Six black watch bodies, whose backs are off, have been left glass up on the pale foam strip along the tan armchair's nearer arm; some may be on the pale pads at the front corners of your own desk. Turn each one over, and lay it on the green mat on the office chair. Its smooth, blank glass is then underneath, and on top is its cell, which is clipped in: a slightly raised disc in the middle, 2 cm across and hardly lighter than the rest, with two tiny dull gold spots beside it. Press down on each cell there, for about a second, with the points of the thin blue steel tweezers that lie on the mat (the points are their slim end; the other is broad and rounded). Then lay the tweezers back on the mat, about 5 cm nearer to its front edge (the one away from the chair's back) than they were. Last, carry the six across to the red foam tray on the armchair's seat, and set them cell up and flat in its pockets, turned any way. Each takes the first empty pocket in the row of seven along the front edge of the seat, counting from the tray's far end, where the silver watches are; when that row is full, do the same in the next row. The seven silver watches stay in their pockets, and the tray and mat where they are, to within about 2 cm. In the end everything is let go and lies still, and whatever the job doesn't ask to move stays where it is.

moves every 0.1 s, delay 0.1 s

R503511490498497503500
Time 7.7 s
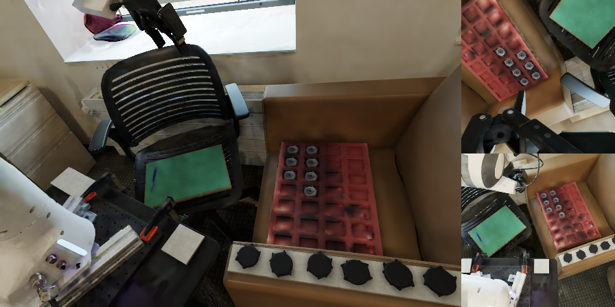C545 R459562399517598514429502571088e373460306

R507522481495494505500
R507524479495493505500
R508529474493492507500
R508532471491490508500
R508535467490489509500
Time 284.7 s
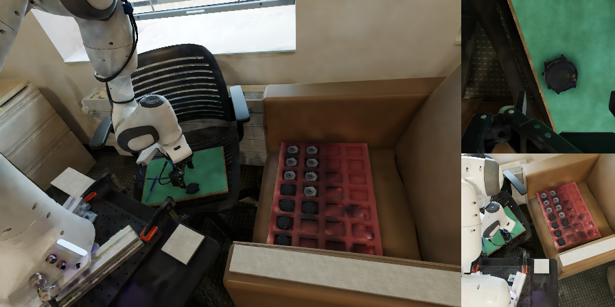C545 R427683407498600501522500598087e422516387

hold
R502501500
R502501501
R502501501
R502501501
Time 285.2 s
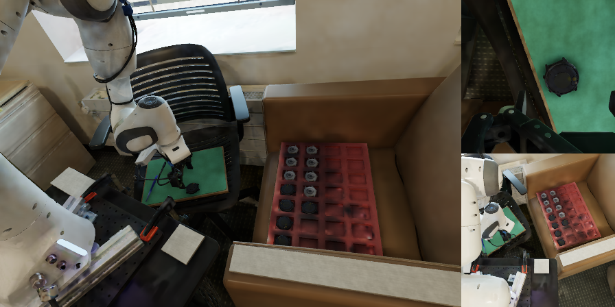C545 R427683406499600500522500598087e422516388

hold
hold
R502501501
R502501500
R502501500
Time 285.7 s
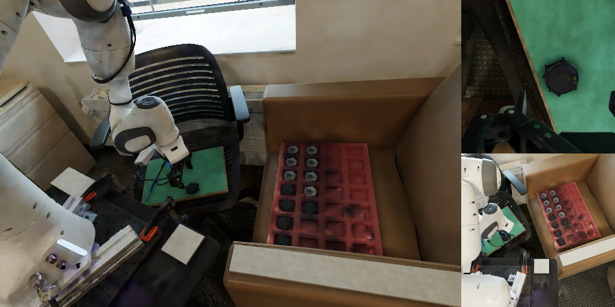C545 R427683407500600501523499597087e421517388

hold
hold
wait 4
R499510501500500501493
R499521502499500501493
R499531502499500501490
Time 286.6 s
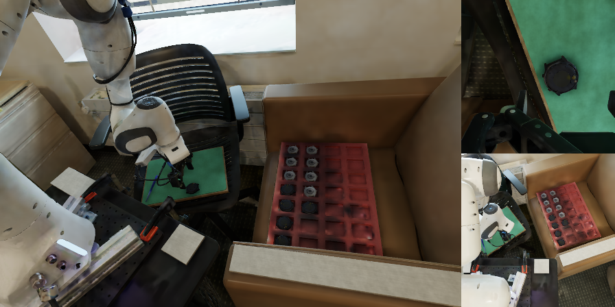C545 R427684407500600500523499597082e421518388

R499538502
R499537502500500500494
R500533502
R501523503
R501514503
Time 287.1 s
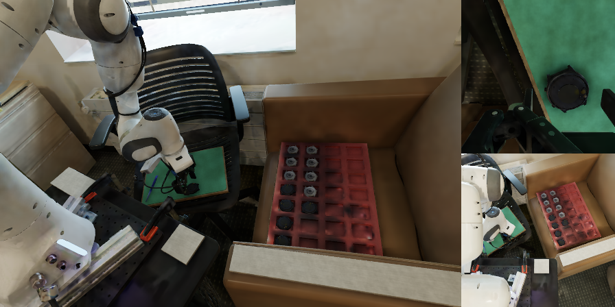C545 R427696406500600499524501597074e422528390

R501506504
R501502504
R501500503501498500492
R500500502500498500492
R500501501500498500460
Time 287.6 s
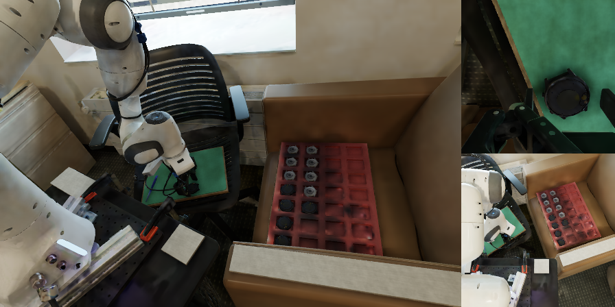C545 R427697407500600500524500597069e422531391

R500501500500499501460
R499501499500499501460
R499501499500500501460
R499489499500500501460
R499477499500501501460
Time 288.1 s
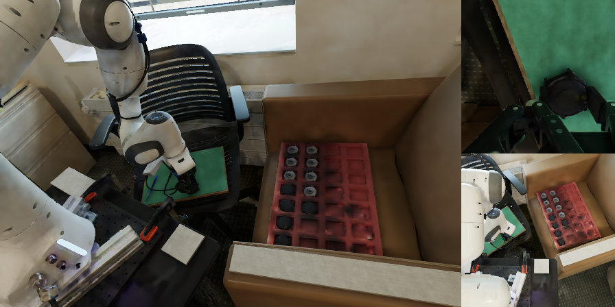C545 R427698407500600500522500597046e422530390

R512462493500501501460
R524448487
R535453480
R540464474
R541477471499499503490
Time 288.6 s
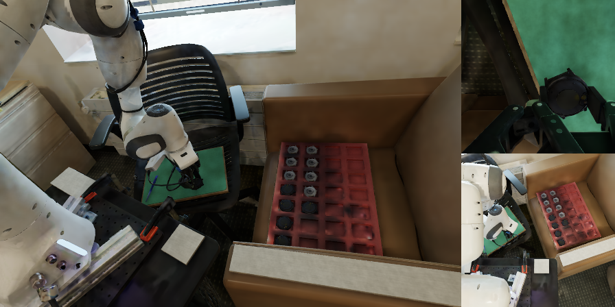C545 R437688405503600501524498597046e425523387

R528486476499499503490
R527491478499499503490
R527492480499498503490
R533492480500498503490
R526492486500498503490
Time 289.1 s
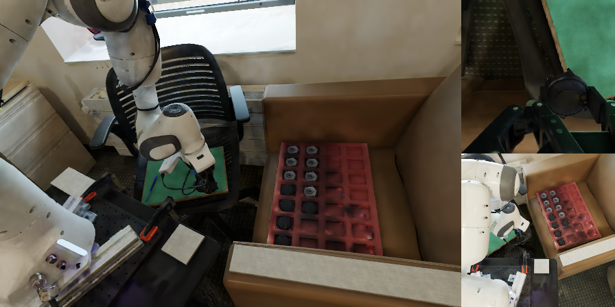C545 R451687396503600500524500597046e434520381

R530492486501499503490
R533493486501499503490
R538493484501499503490
R530493488500499503490
R532494487501499503490
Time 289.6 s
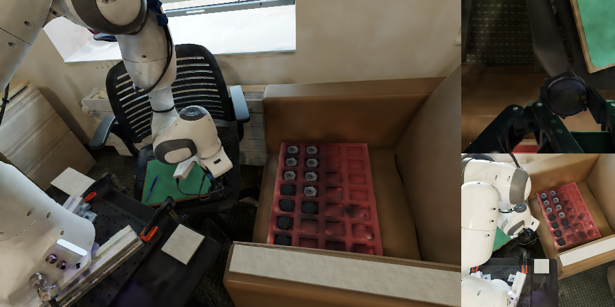C545 R462687390502600500524500597046e439520375

R533494487501498503490
R538495485501498503490
R530495488501499503490
R532496487
R533497487
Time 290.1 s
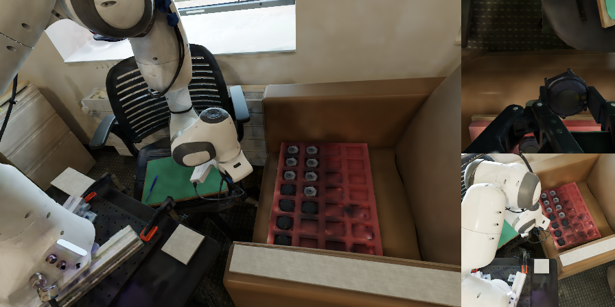C545 R476687384502600499524500597046e445520370

R538498485
R530498488
R532500487
R534502486
R539503484
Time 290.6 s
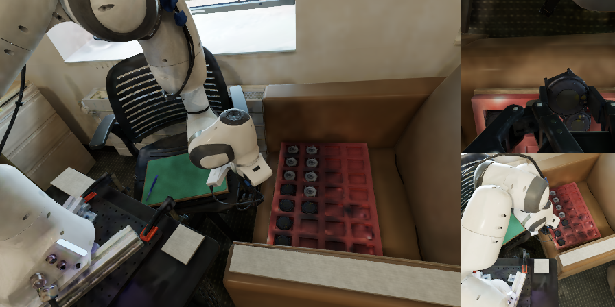C545 R489686378501600499524500597046e449521364

R531503488
R533503487
R535504487
R540504485
R532504488
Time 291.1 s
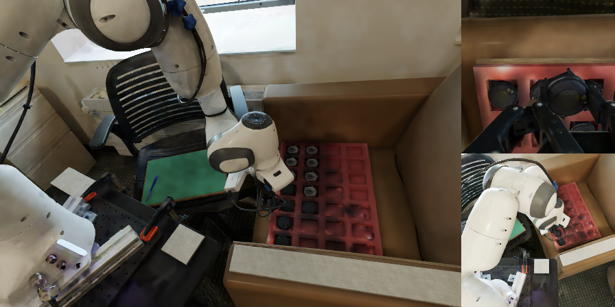C545 R501686372501600499524500597046e452523360

R534504487
R536504487
R541504485
R533504489
R534510488
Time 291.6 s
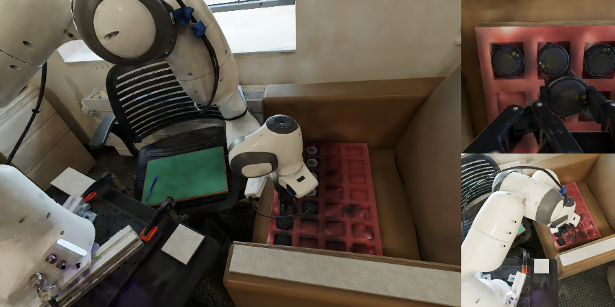C545 R516687365501600499524501597046e456527355

R533517489
R532520489
R525526493
R516529497
R510529501
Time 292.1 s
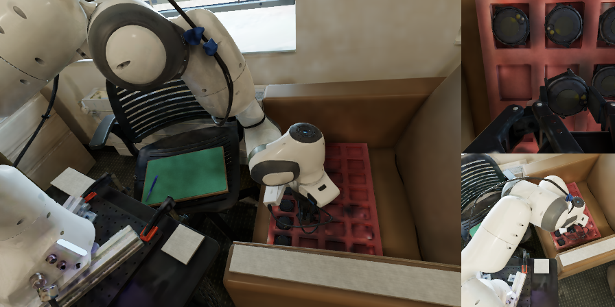C545 R526692361501600499524501597046e458535351

R506526503
R505518503
R504514503
R504511503
R503510502
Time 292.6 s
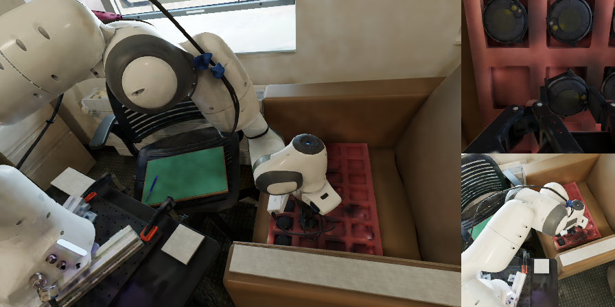C545 R526699361501600499524501597046e459543351

R502510502
R502510501
R502510501
R502508501
R501505501
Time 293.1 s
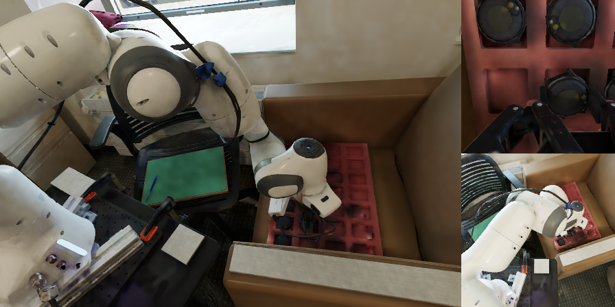C545 R527703361501600499523501597046e459546350

R501502502
hold
hold
hold
hold
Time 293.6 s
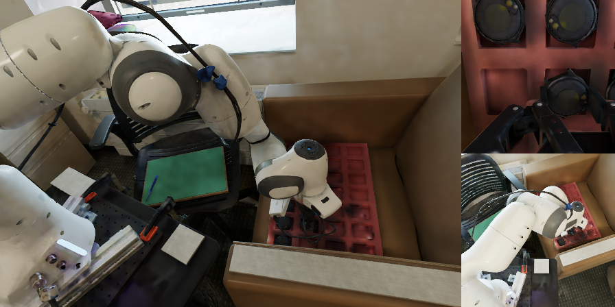C545 R527703361501600499523501597046e459547350

hold
hold
R499501501
hold
hold
